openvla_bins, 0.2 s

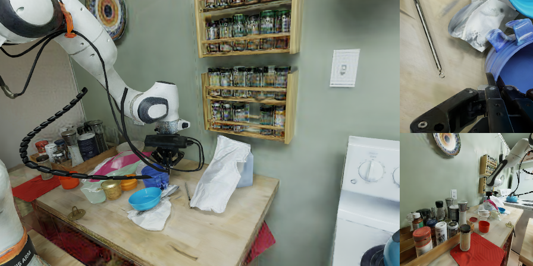R -124 150 936, -3 93 35, -100 -5 6, 3. Camera 527, -8 -93 -35

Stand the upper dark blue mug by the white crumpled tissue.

128 128 128 128 128 128 0
